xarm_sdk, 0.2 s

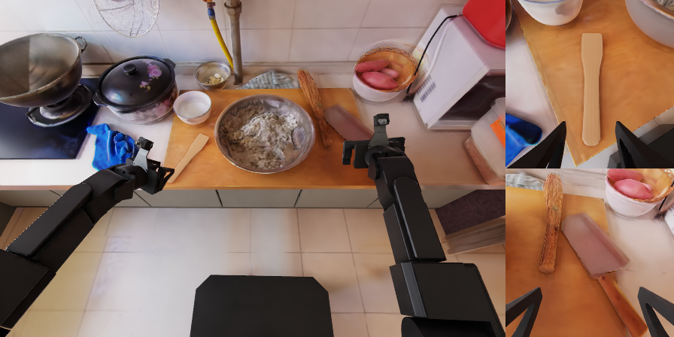R 599 -279 135, 82 -9 -56, -1 -99 15, 99. L 538 298 90, 66 -33 -68, -44 -90 0, 49. Base. Camera 216 25 658, 50 2 -87, 2 -100 -1
right.set_servo_cartesian([599.4, -279.2, 134.6, 165.2, -54.5, 11.6])
right.set_gripper_position(844)
left.set_servo_cartesian([537.6, 298.3, 89.5, -180.0, -47.1, -26.4])
left.set_gripper_position(420)
base.move(0.0, 0.0, 0.0)

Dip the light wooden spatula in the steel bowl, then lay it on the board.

right.set_gripper_position(842)
left.set_servo_cartesian([523.4, 305.5, 117.6, -179.0, -47.9, -27.6])
left.set_gripper_position(424)
base.move(-0.1, 0.0, 0.0)
